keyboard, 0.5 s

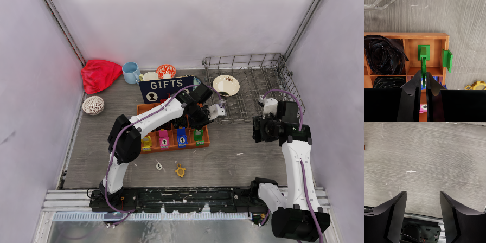R 306 782 382, -10 83 55, 98 -1 19, 48. L 65 850 456, 46 89 5, 11 0 -99, 3. Camera 978, -2 87 50, 100 2 0

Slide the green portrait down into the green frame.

L> f1 x3
